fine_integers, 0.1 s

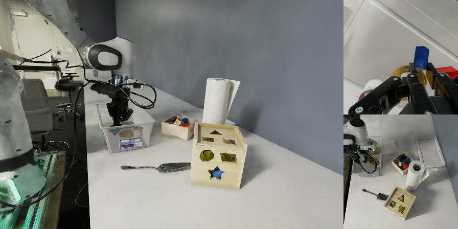R 332 95 62, -12 3 -99, -54 84 9, 20. Camera 217 -640 351, 43 85 -31, 90 -44 4
33239,9480,6170,8660,-29061,-956,2048

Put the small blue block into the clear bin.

32950,9453,5436,8477,-29353,-870,46
